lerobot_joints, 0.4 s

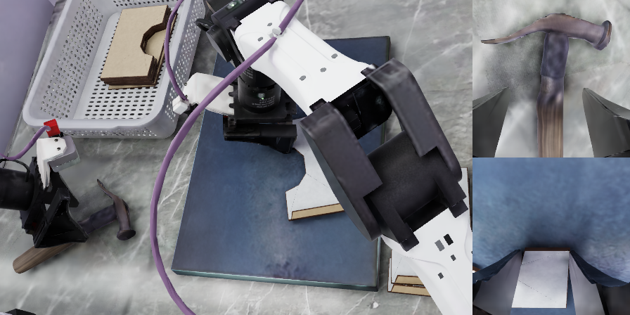R joints 38 139 124 -69 -17 -61, 367 8 41, -10 29 -95, 98 19 -5, 50. L joints 23 86 47 -52 34 72, 225 331 40, 21 -52 -83, -78 -60 18, 76. Camera -19 -189 717, 43 33 -84, 13 -95 -30
{"right_j1.pos": 37.8, "right_j2.pos": 139.3, "right_j3.pos": 124.4, "right_j4.pos": -69.4, "right_j5.pos": -16.5, "right_j6.pos": -61.2, "right_grip.pos": 58, "left_j1.pos": 22.9, "left_j2.pos": 86.4, "left_j3.pos": 47.0, "left_j4.pos": -52.1, "left_j5.pos": 33.7, "left_j6.pos": 72.4, "left_grip.pos": 88}

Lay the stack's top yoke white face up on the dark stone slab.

{"right_j1.pos": 37.9, "right_j2.pos": 138.6, "right_j3.pos": 123.7, "right_j4.pos": -67.8, "right_j5.pos": -15.4, "right_j6.pos": -60.2, "right_grip.pos": 9, "left_j1.pos": 22.9, "left_j2.pos": 87.5, "left_j3.pos": 44.6, "left_j4.pos": -50.3, "left_j5.pos": 36.1, "left_j6.pos": 73.3, "left_grip.pos": 89}
